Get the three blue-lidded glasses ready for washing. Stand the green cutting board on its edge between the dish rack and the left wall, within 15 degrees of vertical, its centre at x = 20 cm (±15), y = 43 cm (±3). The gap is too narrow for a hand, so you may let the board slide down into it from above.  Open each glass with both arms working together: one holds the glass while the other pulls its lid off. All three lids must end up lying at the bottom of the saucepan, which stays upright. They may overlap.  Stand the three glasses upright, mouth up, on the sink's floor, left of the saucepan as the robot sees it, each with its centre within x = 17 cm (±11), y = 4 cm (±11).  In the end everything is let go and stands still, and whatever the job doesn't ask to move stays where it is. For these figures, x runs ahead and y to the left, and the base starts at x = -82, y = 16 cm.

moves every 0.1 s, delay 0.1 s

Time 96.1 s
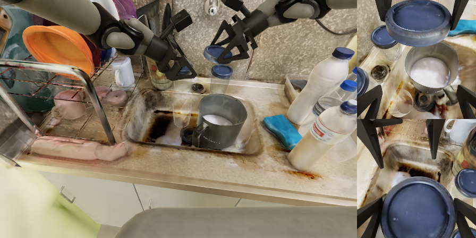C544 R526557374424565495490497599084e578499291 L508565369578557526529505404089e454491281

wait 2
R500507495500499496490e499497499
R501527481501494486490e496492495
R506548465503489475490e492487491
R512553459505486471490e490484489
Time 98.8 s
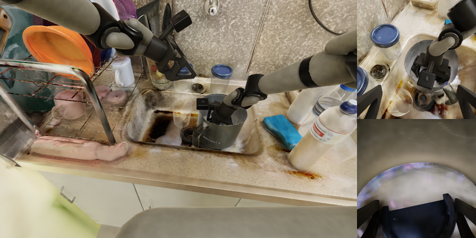C544 R531632368460591501504501600084e571525305 L508565369578557526529504404089e454491281

R500498502
R500498502
R500498501
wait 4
R500499500500500500514
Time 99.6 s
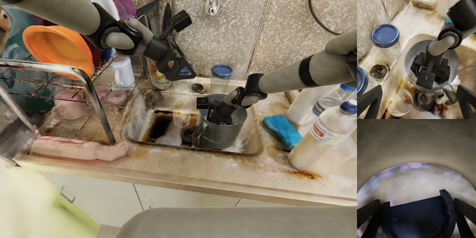C544 R531631368460591502505500600084e571525305 L508565369578557526529504404089e454491281

R499499500500500500507
R500499500500500500506
hold
hold
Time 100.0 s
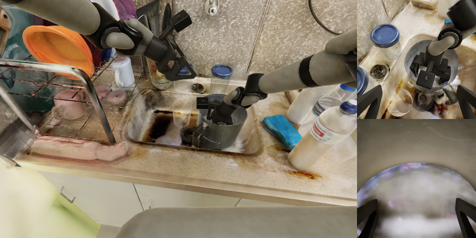C544 R531631368460591502505500600089e571525305 L508565369578557526529504404089e454491281

hold
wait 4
R500491501500501500500e500492499
R501469503501504499500e500474493
R503443502502507499500e499452485
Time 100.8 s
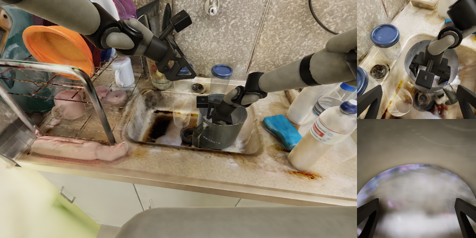C544 R530627368459591502507500600089e570520303 L508565369578557526529504404089e454491281

R508428500503510498500e498439476
R512427496503512498500e497439469
R511439491502511498500e496449469
R510461491501507498500e498467477
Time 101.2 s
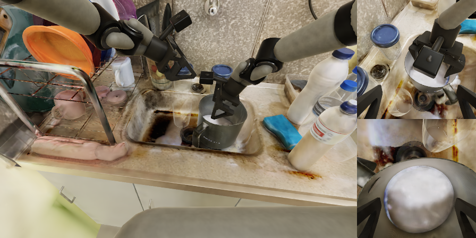C544 R533598366463592512522496597089e569501294 L508565369578557526529504404089e454491281

R506485495500503499500e500486490
R503500496
R503504496
R502503497
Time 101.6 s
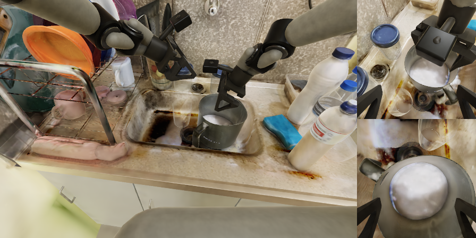C544 R533595366463592513523495597089e569496291 L508565369578557526529504404089e454491281

R502503497
R502503497
R502502497
R501501498
hold
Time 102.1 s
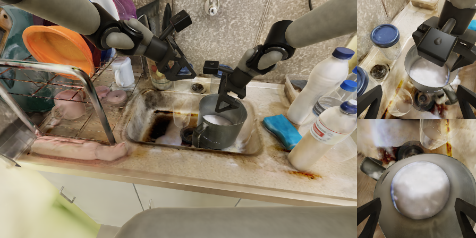C544 R534596365463592512524496597089e570496291 L508565369578557526529504404089e454491281

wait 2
R498498506503505506500e507502500
R499493522508517519500e522510500
R512486541514532532500e539519498
R539480553518543535500e546523494
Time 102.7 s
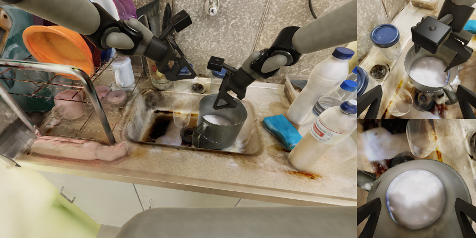C544 R534593374447578532547496588089e577500290 L508565369578557526529504404089e454491281

R564483547515546528500e542522491
R557490529509533517500e529515492
R525495512504514507500e512506496
R501496504502502502500
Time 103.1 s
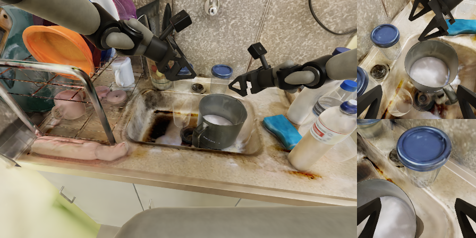C544 R555590387452558566582503557089e589506288 L508565369578557526529504404089e454491281

R493493503
R495494503
R495494503
R495494503
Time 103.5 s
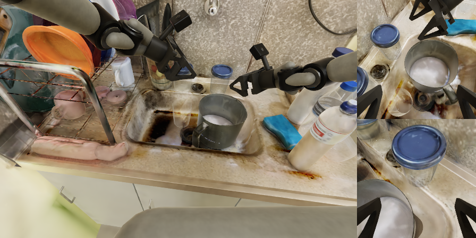C544 R555590387452557566582503557089e589507288 L508565369578557526529504404089e454491281

R497496502
R499497501
R499497501
R500498500
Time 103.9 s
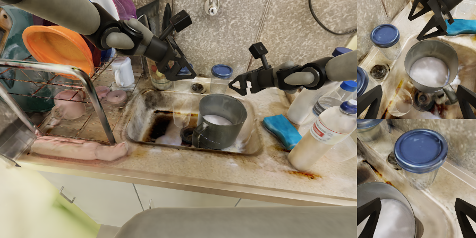C544 R554589387451557566582503557089e589507288 L508565369578557526529504404089e454491281

hold
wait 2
R498499505e497501504
R492500519500499498500e490506513
R483500535500499497500e480513523
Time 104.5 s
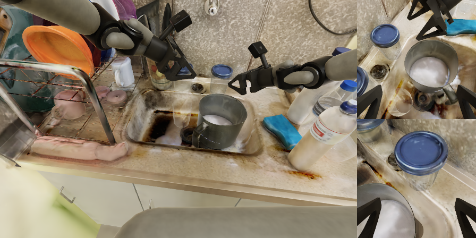C544 R553587391452556568582501557089e586508291 L508565369578557526529504404089e454491281

R473502541500498498500e473518528
R468507536e470520528
R471508529e473519522
R480506517e482513514
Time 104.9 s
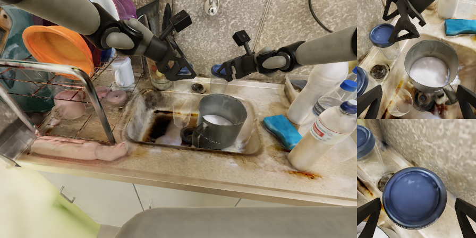C544 R542587407452556568581498558089e578513299 L508565369578557526529504404089e454491281

R491505505e492506506
R498504500
R503503499
R503503499
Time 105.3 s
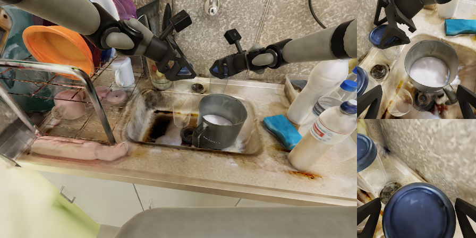C544 R539587409452556567581499559089e574515301 L508565369578557526529504404089e454491281

R502503499
R502503499
R502502499
hold
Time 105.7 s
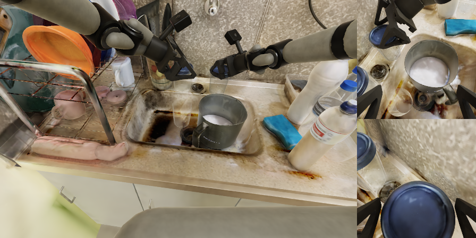C544 R540588409452557567581499559089e574516301 L508565369578557526529504404089e454491281

hold
hold
R501500500500500500479
R501500500500500500479
R501500500500500500485
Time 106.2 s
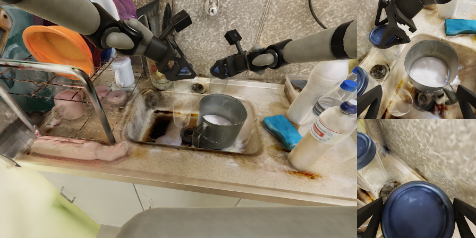C544 R540588409452557567581500559084e574516301 L508565369578557526529504404089e454491281

R501500500500500500485
R500499500500500500485
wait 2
R503489501
R506478502
R507471503
